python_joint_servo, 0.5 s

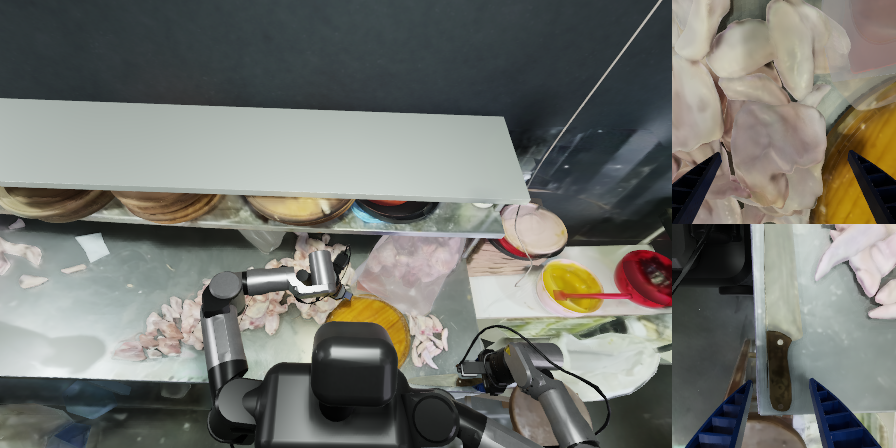R joints 69 -77 -55 -126 81 -71 1, 137 -438 76, 1 18 -98, 100 1 1, 45. L joints -87 41 -74 -99 -107 -77 -143, 413 16 68, 24 -11 -97, -42 -91 0, 102. Camera -97 18 1280, 55 -1 -84, 2 -100 2
right.servo_j([1.198, -1.343, -0.963, -2.207, 1.413, -1.240, 0.016])
right.gripper.move(0.045)
left.servo_j([-1.512, 0.714, -1.289, -1.720, -1.864, -1.348, -2.503])
left.gripper.move(0.102)

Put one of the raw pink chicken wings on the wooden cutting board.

right.gripper.move(0.046)
left.servo_j([-1.535, 0.709, -1.351, -1.690, -1.850, -1.291, -2.515])
